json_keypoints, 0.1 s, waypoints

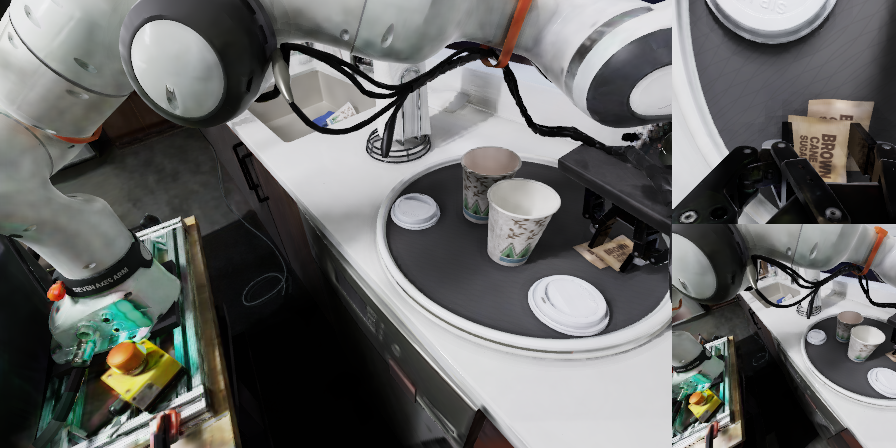R 701 -363 34, -1 1 -100, 10 99 1, 47. Camera 253 -518 447, 21 72 -67, 90 -41 -15
{"arm": {"points": [702.2, -364.1, 153.8, 697.8, -396.4, 33.6, 704.6, -330.0, 34.0]}}

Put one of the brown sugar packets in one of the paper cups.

{"arm": {"points": [700.2, -362.7, 159.8, 695.5, -395.1, 39.7, 703.3, -329.6, 39.8]}}
